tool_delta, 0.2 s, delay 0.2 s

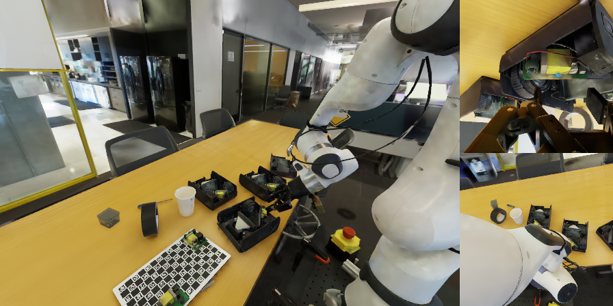R 176 502 594, -70 71 12, -17 0 -99, 49. Camera 603, 2 42 91, 100 -4 0

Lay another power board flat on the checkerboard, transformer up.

R514494522499501499499
